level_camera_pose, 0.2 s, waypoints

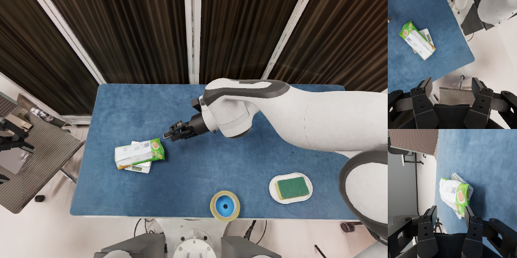R -88 737 275, -86 47 -21, 45 88 11, 43. L -367 414 98, 0 100 0, -49 0 -87, 60. Camera 846, 0 92 38, 100 0 0
R478684319414547479545588511043 L408603274500600500451500413060

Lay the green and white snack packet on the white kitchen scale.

R479684316415548479546588511043
